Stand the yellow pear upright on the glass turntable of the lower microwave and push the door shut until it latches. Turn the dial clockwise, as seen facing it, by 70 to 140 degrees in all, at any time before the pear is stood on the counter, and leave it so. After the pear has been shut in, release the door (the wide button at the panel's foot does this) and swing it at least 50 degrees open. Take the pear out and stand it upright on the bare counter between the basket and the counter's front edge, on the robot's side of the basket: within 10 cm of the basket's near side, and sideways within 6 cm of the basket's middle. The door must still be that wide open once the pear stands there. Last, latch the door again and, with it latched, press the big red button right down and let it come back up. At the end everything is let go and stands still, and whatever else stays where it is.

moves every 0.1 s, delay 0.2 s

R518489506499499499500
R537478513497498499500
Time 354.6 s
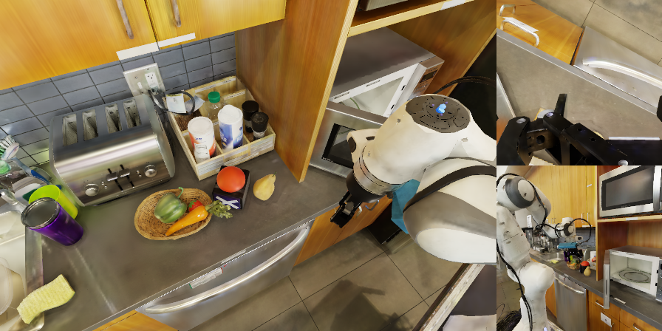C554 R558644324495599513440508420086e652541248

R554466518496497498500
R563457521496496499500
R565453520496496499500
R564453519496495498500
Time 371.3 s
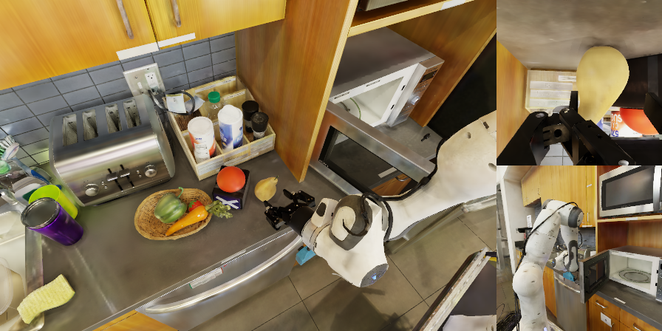C554 R520676349450542576417501445071e625555301

R485524516500500503500
R483518521
R482513521
R482508519
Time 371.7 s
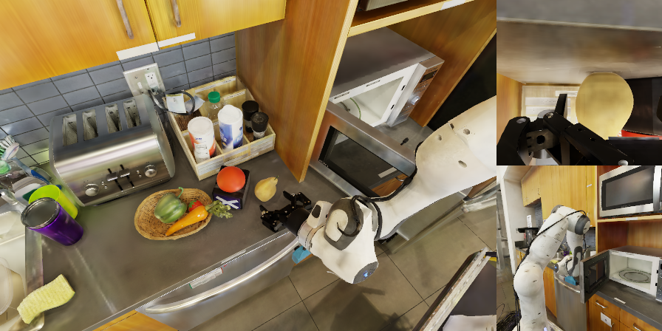C554 R518684353448541575417499444086e623563311

R483508517
R485509514
R486510512
R489510508
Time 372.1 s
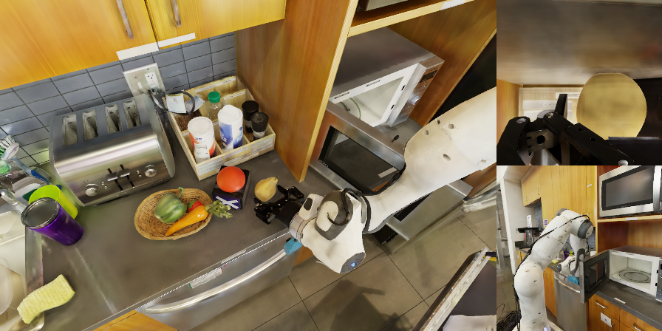C554 R514685360449540576416497445086e622567315

R490509506
R490508504
R491507503
R492507501
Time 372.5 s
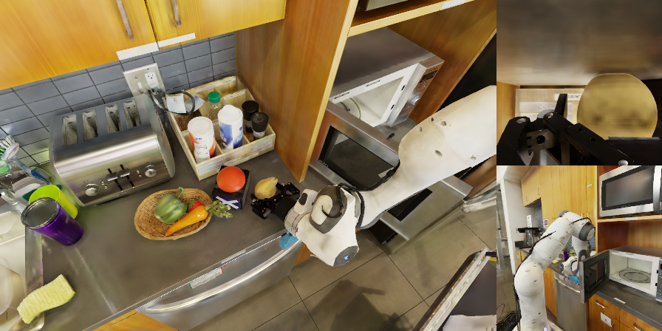C554 R511685364449540576416497446086e621570317

R494507499
R497505495
R499503492
R499503492499498499460
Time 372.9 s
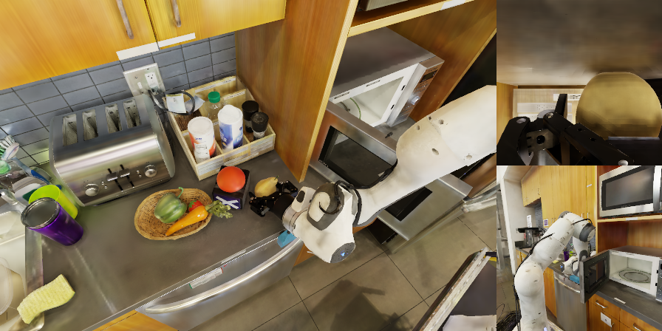C554 R510685365449540576416497446086e621571318

R499503492499498499460e491493490
R499502493499498499460e491493490
R499502493500498499460
R499500495500498500460
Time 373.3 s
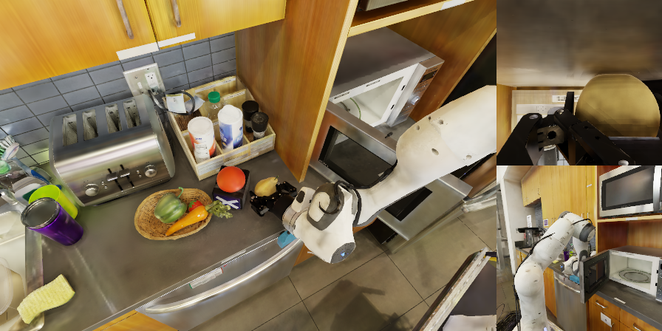C554 R510686364449540576416497445069e621571318

R500501495500499500460
R500500495499499500460
R500500495499499500460
R501500496
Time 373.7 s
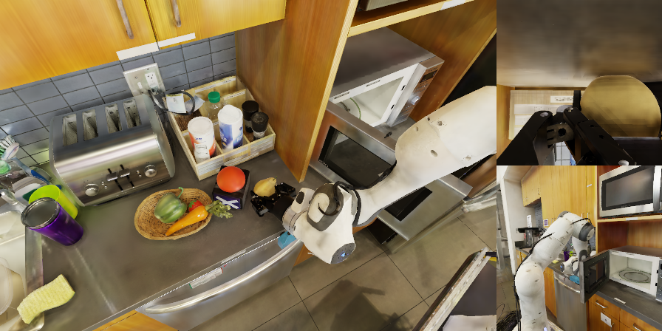C554 R510686364448540576417498444061e620570317

R502501498
R503501500
R503500500
R503500500
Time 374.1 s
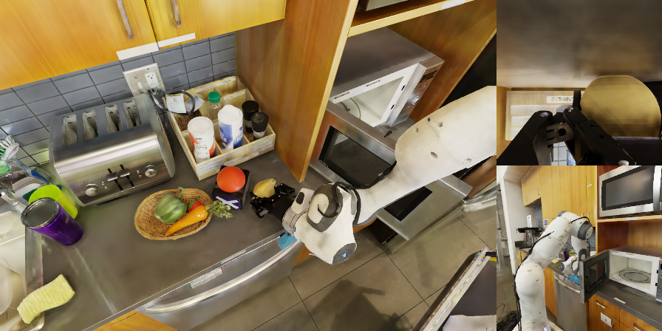C554 R509686363447541575418497443061e619569315

R503500500
R503500500
R502500500
R502500500
R502500501
R502500501
R502500501
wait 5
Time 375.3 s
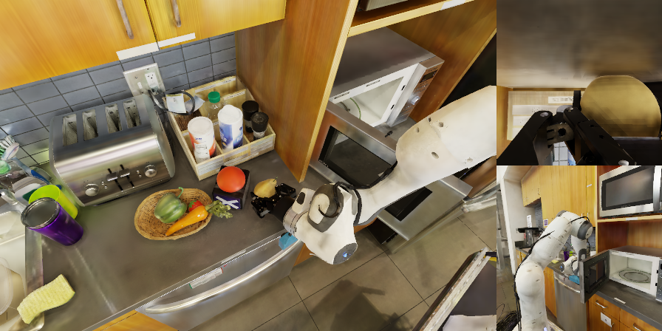C554 R510686363448541575417497444061e619568315

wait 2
R500482499
R501463499
R504447495501500499490
R508437491501500497490
R516438481502501494490
R522442473502502492490
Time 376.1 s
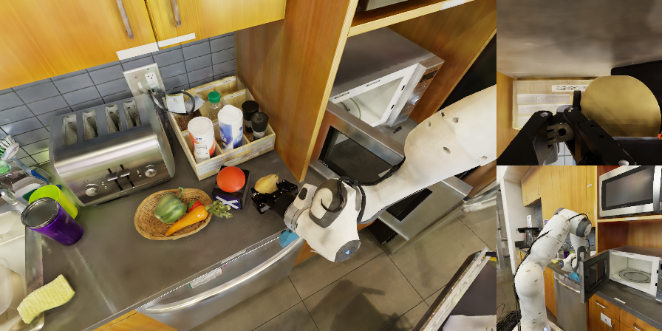C554 R511679363449542575416496446061e622564311

R528448465502503490490
R531451462502504490490
R533451461503504489490
R533450462503504489490
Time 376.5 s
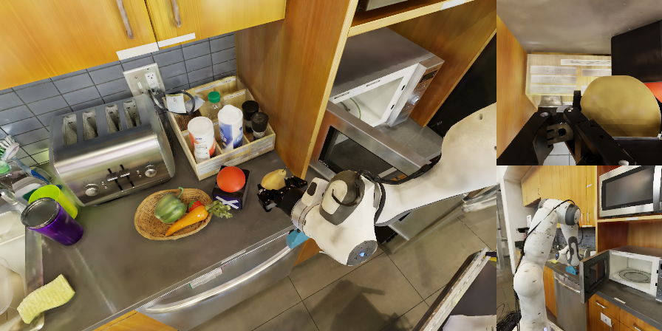C554 R516665356456546577413500450061e625551293

R524460474504502492490
R514469486505500496490
R506480495504499498490
R500489499502498499490
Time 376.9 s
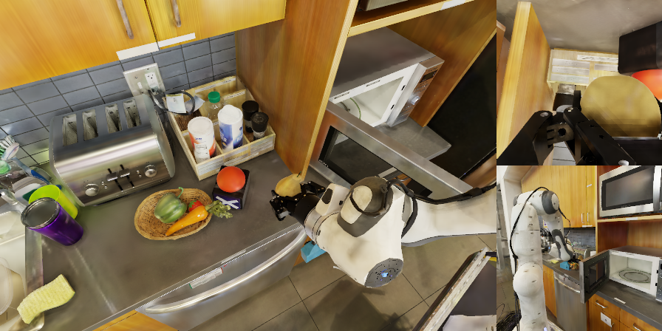C554 R525655346465550579411508455061e627543269

R495493500
R492494500
R492493501
R493493501
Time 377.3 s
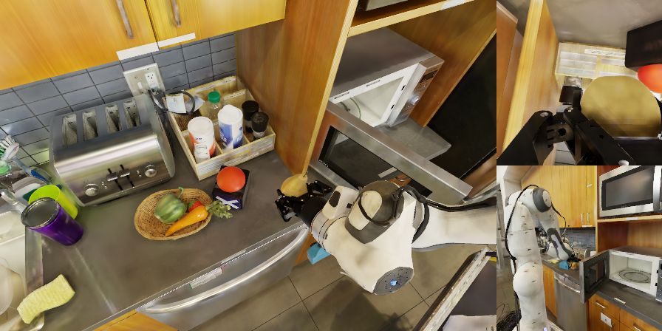C554 R528652345466548581411511456061e628542262

R494494502
R496496502
R497499501
hold
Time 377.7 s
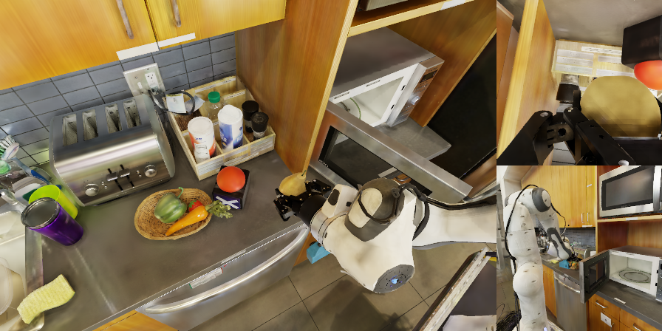C554 R527651345464548580412510455061e628542261

hold
hold
R506491499496504497490
R512481498492508493490
R516472497490510492490
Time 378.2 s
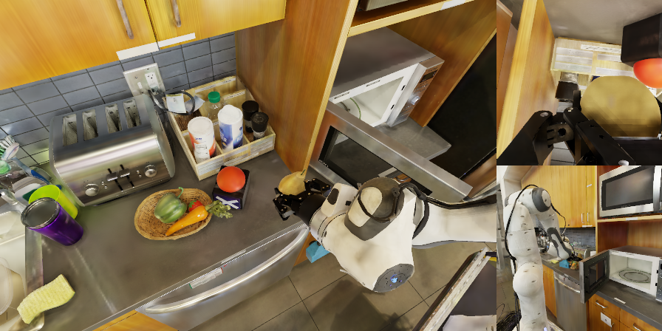C554 R526651345464548580412511454061e628542260

R517464496491511492490
R520461494491511491490
R524462491491512490490
R529462488488514488490
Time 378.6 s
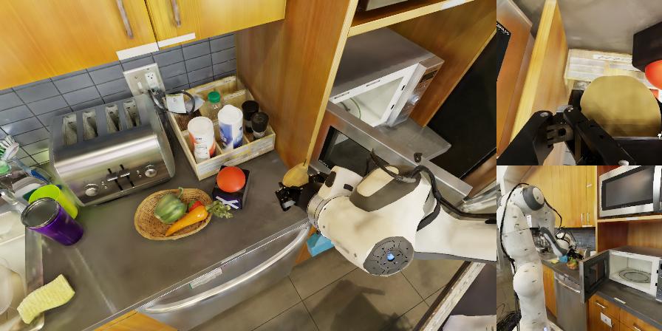C554 R530644345477560576409513462061e630542253

R534463487486516486490
R536462487483517485490
R536462487481517485490
R541461490477515487490
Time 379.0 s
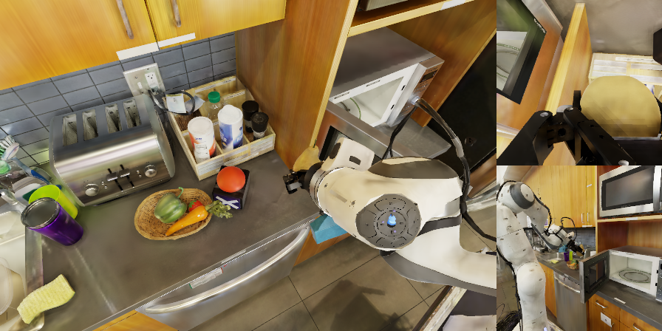C554 R536630345494569572406520473061e635542245

R545461493474514488490
R552463499472509492490
R556465503471506496490
R552475505474501501490
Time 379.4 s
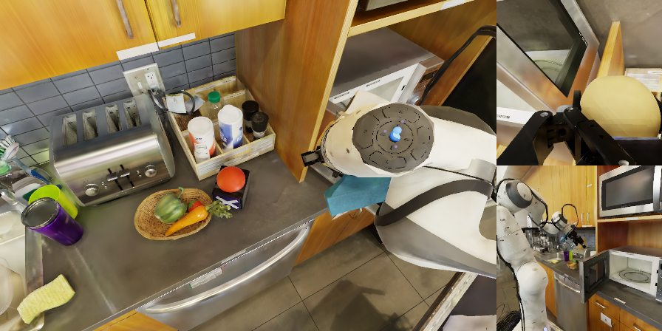C554 R549615346513580558405527483061e639542244

R546483504477498504490
R541490502479496506490
R527498495484496504490
R525501496485495506490
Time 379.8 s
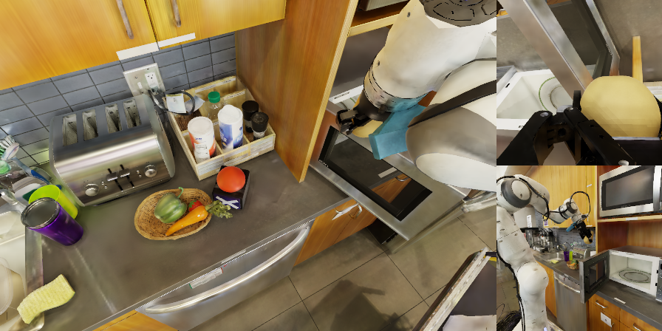C554 R565604354513591540405522480061e643542245

R526503498485493508490
R531502502484492510490
R523504499487494507490
R522508502489493508490
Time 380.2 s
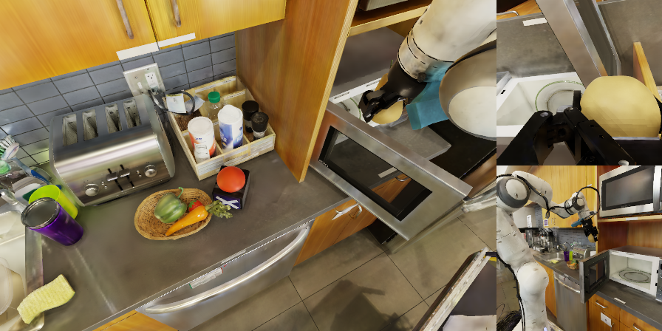C554 R574600360504595531405513473061e646542245

R519512504489492510490
R522514509490490512490
R517514507491492511490
R514520511494492511490
